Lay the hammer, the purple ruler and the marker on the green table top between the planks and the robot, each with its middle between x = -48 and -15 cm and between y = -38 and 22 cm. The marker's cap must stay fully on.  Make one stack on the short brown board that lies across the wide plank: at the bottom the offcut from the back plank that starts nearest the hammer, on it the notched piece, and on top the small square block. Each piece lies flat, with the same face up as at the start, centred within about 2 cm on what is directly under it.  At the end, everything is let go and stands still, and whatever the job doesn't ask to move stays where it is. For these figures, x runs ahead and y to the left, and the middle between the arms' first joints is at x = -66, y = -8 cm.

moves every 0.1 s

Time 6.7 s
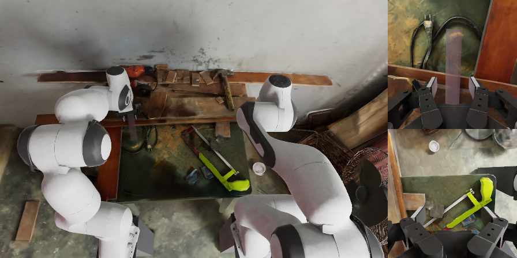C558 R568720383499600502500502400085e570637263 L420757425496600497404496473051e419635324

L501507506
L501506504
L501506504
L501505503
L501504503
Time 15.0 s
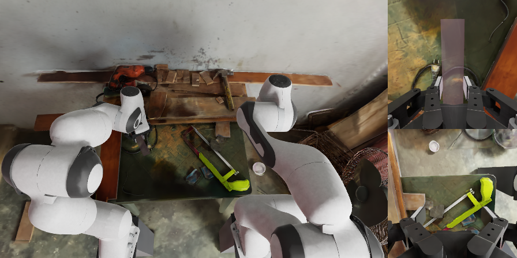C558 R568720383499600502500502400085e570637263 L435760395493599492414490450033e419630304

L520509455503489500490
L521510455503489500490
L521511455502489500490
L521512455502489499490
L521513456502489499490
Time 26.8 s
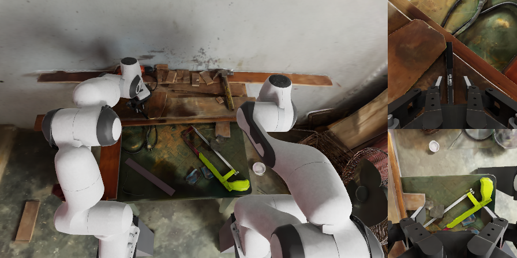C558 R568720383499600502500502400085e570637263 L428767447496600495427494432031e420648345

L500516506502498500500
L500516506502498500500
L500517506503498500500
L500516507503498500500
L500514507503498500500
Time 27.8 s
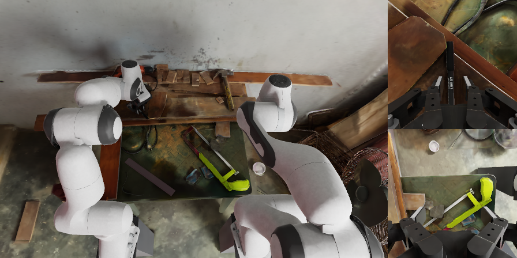C558 R568720383499600502500502400085e570637263 L427771448496600496427495432031e420649347

L500507505
L500506503
L501503502
L501501501
hold
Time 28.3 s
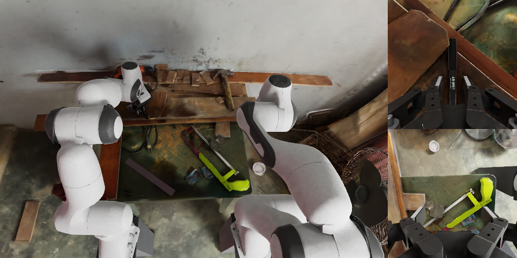C558 R568720383499600502500502400085e570637263 L427773449496600498428496431031e420650348

L501498500
L501498500
L500498500
L500498500
L499498500
L499498500
L499498500
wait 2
L500498500
L500498499500500500469
L500499499499500500469
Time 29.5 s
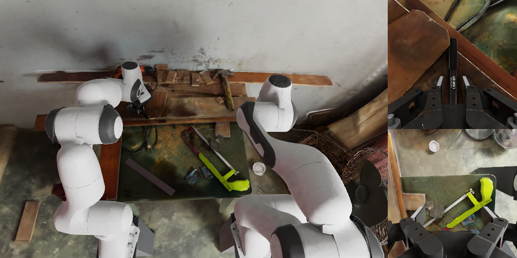C558 R568720383499600502500502400085e570637263 L427773449496600498428496431023e420650348

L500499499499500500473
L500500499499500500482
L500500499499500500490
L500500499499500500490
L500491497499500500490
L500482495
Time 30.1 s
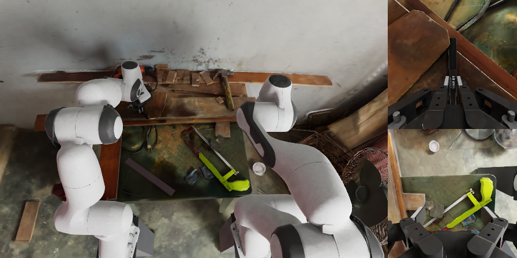C558 R568720383499600502500502400085e570637263 L427772449496600498428496431010e420649347

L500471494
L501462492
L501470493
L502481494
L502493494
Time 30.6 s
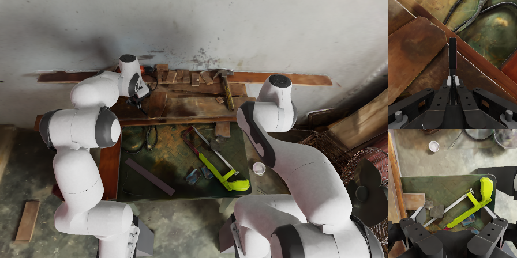C558 R568720383499600502500502400085e570637263 L427761448495600498428495430003e420646343

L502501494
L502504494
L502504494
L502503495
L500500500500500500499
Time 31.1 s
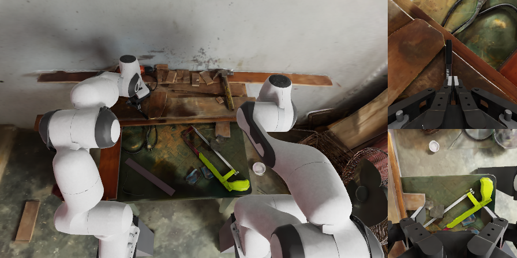C558 R568720383499600502500502400085e570637263 L427762447495600497428494430002e420645342

L500500500
hold
hold
L502508503500501500530
L503514506500502499530
L504518507500502499527
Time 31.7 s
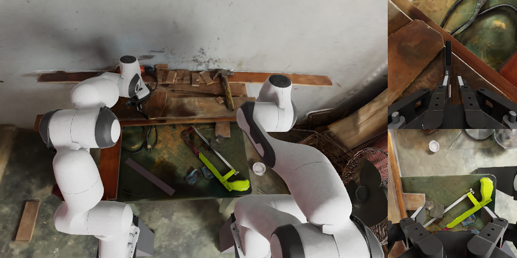C558 R568720383499600502500502400085e570637263 L427763446495600496428494431018e420646343

L504521508501502499518
L503521510502502499509
L502519510
L501517509
L501513509
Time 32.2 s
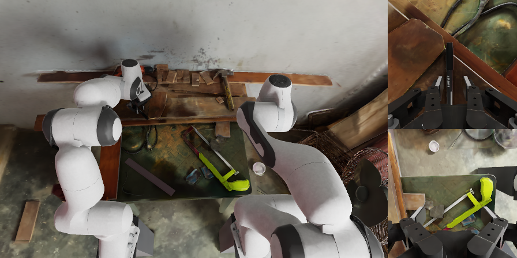C558 R568720383499600502500502400085e570637263 L428769446496600496428494431031e420648345

L501512509
L500512508
L500514508
L500512508
L500510508
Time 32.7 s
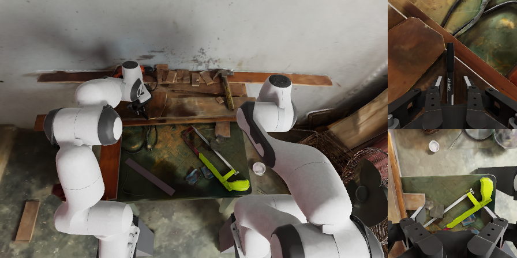C558 R568720383499600502500502400085e570637263 L428771446496600496428494431031e420649346

L500507508
L500505508
L499504507
L499503505
L498502504
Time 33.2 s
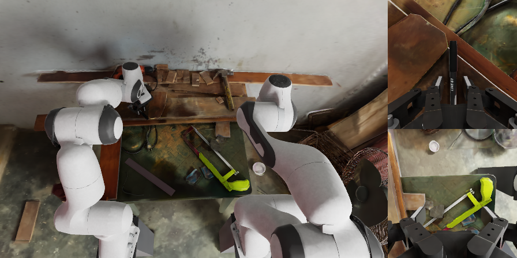C558 R568720383499600502500502400085e570637263 L428773448496600498427496431031e420650347

L498500503
L498499502
L498499502
L499499502
hold
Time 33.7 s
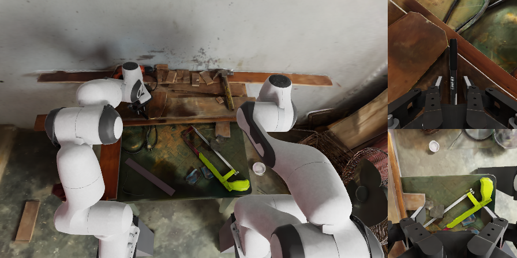C558 R568720383499600502500502400085e570637263 L428773448496600498427496432031e420650348

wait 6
L500501499
L500502499
hold
hold
hold
hold
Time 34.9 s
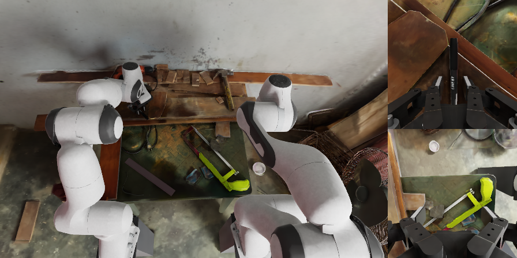C558 R568720383499600502500502400085e570637263 L428773449496600498427496432031e420650348

L500500499499500500469
L500500499499500500469
L500501499499500500473
L499501498499499500482
L499501498499499500490
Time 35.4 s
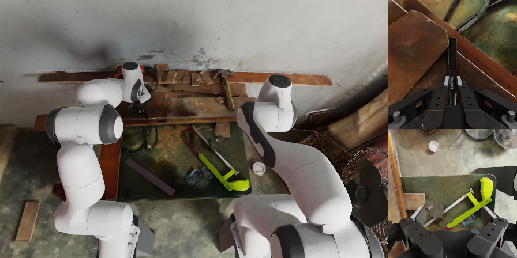C558 R568720383499600502500502400085e570637263 L428773449496600498427496432010e420650348

L499501498499499500490
L500492497499500500490
L500483496
L501471494
L501460493
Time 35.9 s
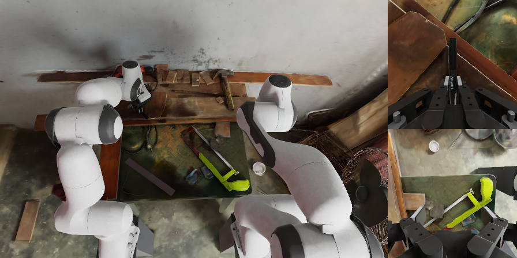C558 R568720383499600502500502400085e570637263 L427771448496600496427494432010e420650347

L502464493
L502471493
L502482494
L502490494
L503493494
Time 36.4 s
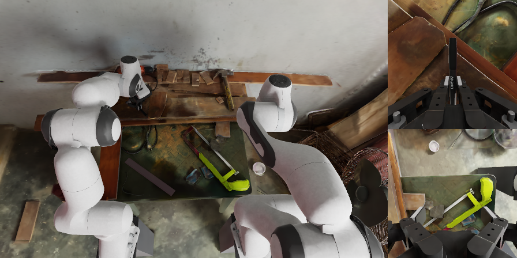C558 R568720383499600502500502400085e570637263 L427765448495600496427494432010e420647344

L503493494
L503493494
L502494494
L501495495
L500497497
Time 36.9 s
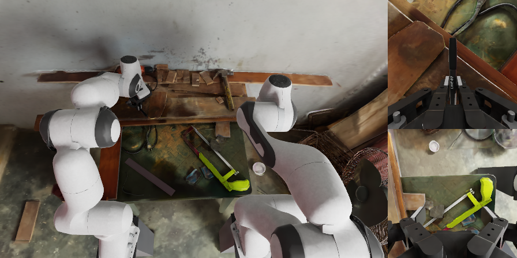C558 R568720383499600502500502400085e570637263 L428763447495600497427494432010e420646343

hold
hold
L501502502
L501502502
L501502503
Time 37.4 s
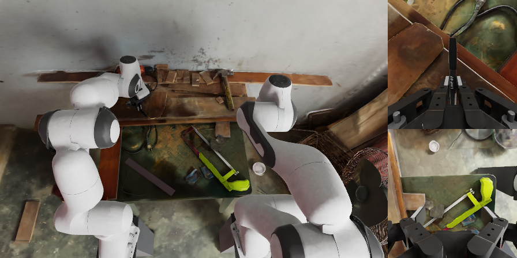C558 R568720383499600502500502400085e570637263 L428762446496600497427495432010e419645342

L501502503
L501502503
L501502503
L501502503
L504503492501499500490
L506504482501498500490
L509505468501497499490
L511503458501496500490
L512499451501495500490
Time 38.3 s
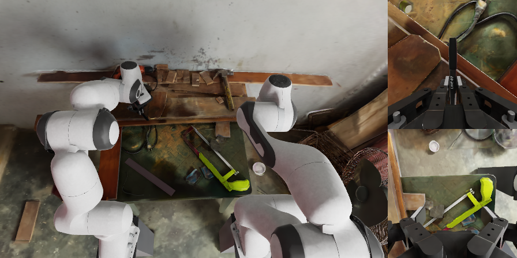C558 R568720383499600502500502400085e570637263 L430766441497600497427496432010e420644340

L512497448501494500490
L512496447502494500490
L512496447502494501490
L512498447502493501490
L512500447502493500490
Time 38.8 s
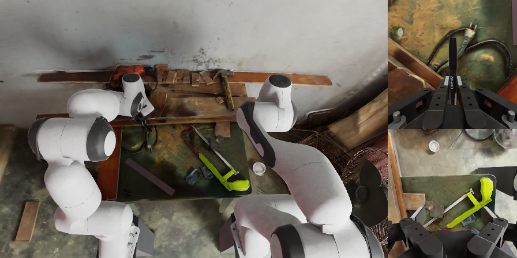C558 R568720383499600502500502400085e570637263 L436767423498600498430497429010e421637329

L512502448502494500490
L511504449502494500490
L511506450502494500490
L512507451502494500490
L512509452502494500490
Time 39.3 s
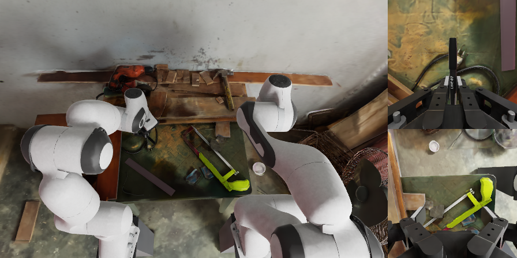C558 R568720383499600502500502400085e570637263 L440771407499600499433498426010e422634320

L512510452502493500490
L512512453502493500490
L512513454502494500490
L512513455502494500490
L512513455502494500490
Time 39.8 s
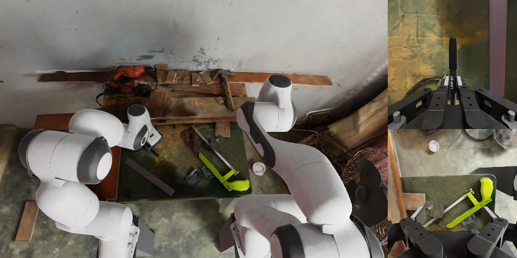C558 R568720383499600502500502400085e570637263 L445778391500600500436500423010e423632315

L512514456502494500490
L511514459502494500490
L509509469501495500490
L507510475501496500490
L506510481501497500490
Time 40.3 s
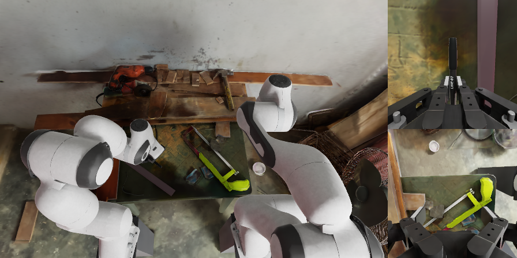C558 R568720383499600502500502400085e570637263 L448784379500600500439500421010e424632313

L507511484501497500490
L506509488
L506511491
L506512494
L506513495
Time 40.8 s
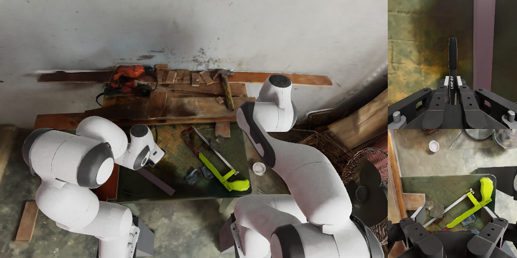C558 R568720383499600502500502400085e570637263 L448787375501600501440501420010e425632314

L506514496
L505514497
L504514498
L503514499
L503511500
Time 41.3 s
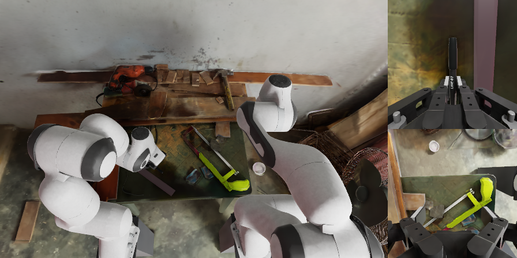C558 R568720383499600502500502400085e570637263 L449791374501600501439501420010e425633319

L503508500
L504505501
L504503502
L504503502
L504503502
